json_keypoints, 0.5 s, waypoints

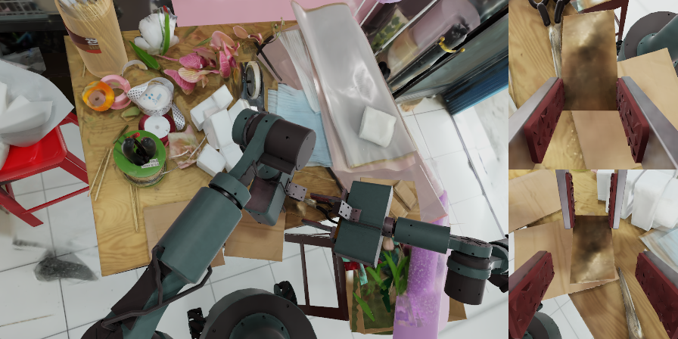R 431 -63 127, 46 62 -64, 81 -59 0, 50. L 466 -12 112, -29 -41 -86, -81 58 0, 30. Camera 407 221 721, 21 -28 -94, -24 -94 23
{"right": {"points": [376.7, -137.7, 204.0, 403.1, -42.6, 127.4, 459.7, -83.8, 127.6]}, "left": {"points": [501.6, 37.6, 215.2, 445.8, 3.1, 111.6, 486.5, -26.2, 111.6]}}

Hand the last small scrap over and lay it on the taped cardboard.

{"right": {"points": [385.5, -129.4, 187.3, 411.4, -33.8, 111.2, 468.1, -75.1, 110.8]}, "left": {"points": [503.6, 39.3, 216.4, 452.7, 1.3, 112.8, 484.2, -21.3, 112.9]}}
